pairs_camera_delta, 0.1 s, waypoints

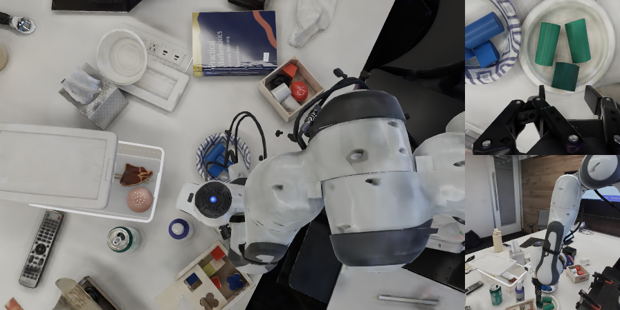R -37 154 1186, 0 20 98, 41 89 -19, 56. Camera 1264, 0 -20 -98

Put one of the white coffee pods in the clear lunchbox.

position x=+41 y=-68 z=-31 rotation rx=-0.2 ry=-0.4 rz=-0.7 grip=+1
